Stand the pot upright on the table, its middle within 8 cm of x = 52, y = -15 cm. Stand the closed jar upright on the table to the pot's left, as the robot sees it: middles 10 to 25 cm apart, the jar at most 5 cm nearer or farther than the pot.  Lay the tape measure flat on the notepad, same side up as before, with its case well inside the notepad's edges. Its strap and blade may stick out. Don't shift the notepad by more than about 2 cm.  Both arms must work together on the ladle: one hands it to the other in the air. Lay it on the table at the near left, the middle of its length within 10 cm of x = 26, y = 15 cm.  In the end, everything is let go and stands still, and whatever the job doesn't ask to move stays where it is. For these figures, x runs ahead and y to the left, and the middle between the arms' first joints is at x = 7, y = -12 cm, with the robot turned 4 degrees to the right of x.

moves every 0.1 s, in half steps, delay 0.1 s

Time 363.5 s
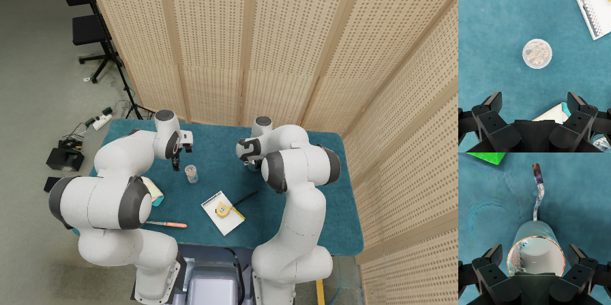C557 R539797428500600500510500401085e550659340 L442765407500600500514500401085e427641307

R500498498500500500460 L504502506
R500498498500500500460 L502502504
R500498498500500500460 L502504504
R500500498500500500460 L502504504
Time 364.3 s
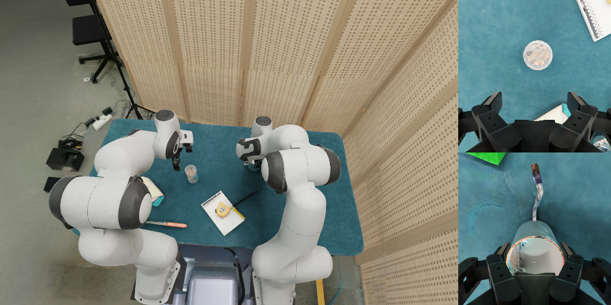C557 R539797428500600500510500401062e550658340 L443765408500600501515500401085e427641307

hold
hold
R496476496
R492452495
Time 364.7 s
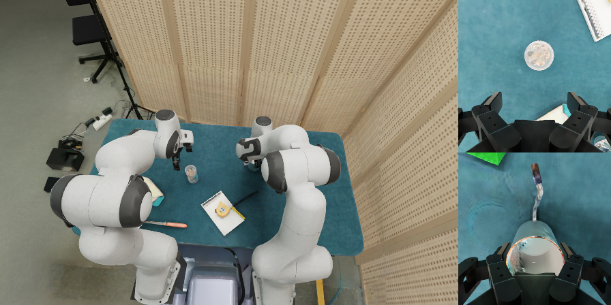C557 R539797428500600500510500401062e550658339 L443766408500600500515500401085e428641308

R469438484
R448430473
R427442461
R417460449
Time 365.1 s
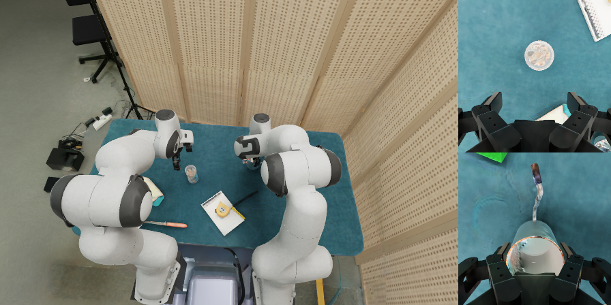C557 R536791427501600500510500401062e549656336 L443766408500600500515500401085e428641308

R414478441
R416488441
R420492445
R421492449
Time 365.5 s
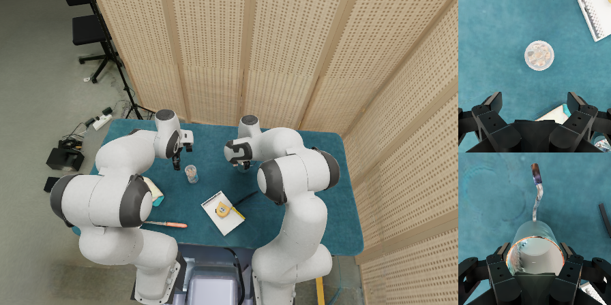C557 R522788420501600499510499401062e545653331 L443766408500600500515500401085e428641308

R423492453
R421492455
R423496455
R429500459
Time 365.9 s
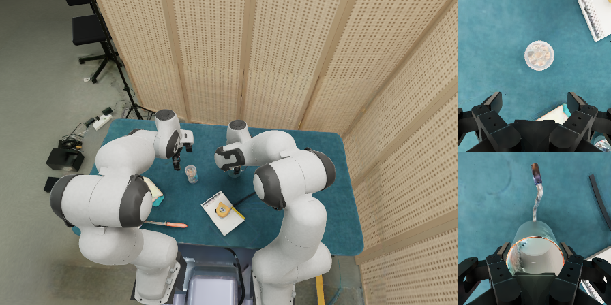C557 R510788413501600498510498401062e542652328 L443766408500600500515500401085e428641308

R446502469
R460510477
R473516486
R479522489
